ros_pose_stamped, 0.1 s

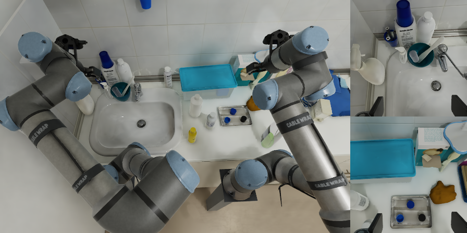R 374 -364 419, 48 0 -88, 1 -100 1, 88. L 371 365 430, 48 3 -88, -2 -100 -4, 88. Camera -195 12 1015, 52 -1 -85, -4 -100 -1
right_pose: {position: {x: 0.3736, y: -0.3635, z: 0.4188}, orientation: {x: 0.968, y: 0.006, z: 0.249, w: 0.003}}
right_gripper: {position: 0.0875}
left_pose: {position: {x: 0.3710, y: 0.3649, z: 0.4297}, orientation: {x: -0.968, y: 0.012, z: -0.249, w: 0.016}}
left_gripper: {position: 0.0876}

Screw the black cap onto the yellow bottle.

right_pose: {position: {x: 0.3736, y: -0.3647, z: 0.4113}, orientation: {x: 0.970, y: 0.014, z: 0.244, w: 0.006}}
left_pose: {position: {x: 0.3690, y: 0.3566, z: 0.4222}, orientation: {x: -0.970, y: 0.031, z: -0.241, w: 0.007}}
